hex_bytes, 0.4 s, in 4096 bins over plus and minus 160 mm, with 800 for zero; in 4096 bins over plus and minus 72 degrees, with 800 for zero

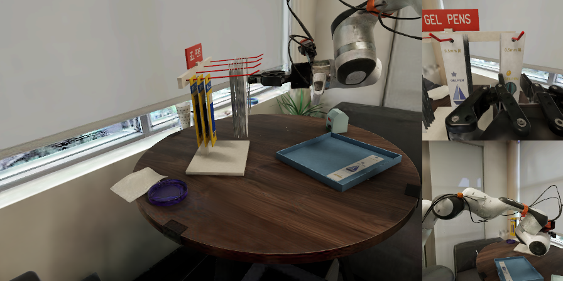R 112 179 870, -98 2 20, 20 2 98, 32. Camera 386, -4 39 92, 100 9 0

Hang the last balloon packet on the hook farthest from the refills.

8027FE7F98037FD7FFFFF
